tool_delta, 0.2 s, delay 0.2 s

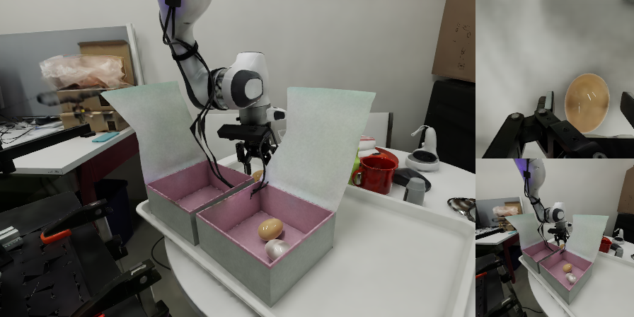R 43 356 701, 2 100 -4, -82 4 57, 67. Camera 390, -2 39 92, 100 6 0

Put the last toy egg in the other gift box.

R493500508499499500501
